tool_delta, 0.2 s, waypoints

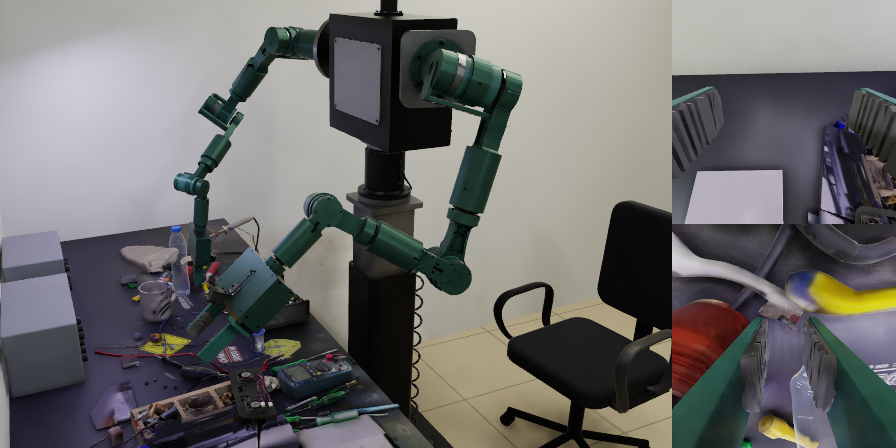R -430 875 1897, -12 99 -2, 33 2 -94, 22. L -220 557 969, -70 65 -31, -40 1 92, 80. Base. Camera 900, 0 34 94, 100 0 0

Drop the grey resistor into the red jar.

R500500501500500500501 L500500500 B500500500
